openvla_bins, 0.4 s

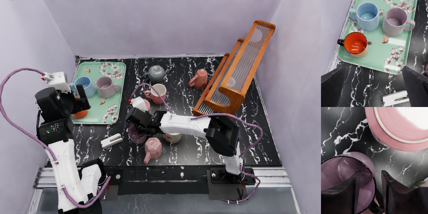R -87 89 962, -31 -9 95, 87 -43 24, 34. L -349 -29 779, -19 -54 82, 97 -20 10, 88. Camera 953, -1 -50 -86

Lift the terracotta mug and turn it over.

130 124 117 127 129 128 95 154 121 139 129 135 139 255
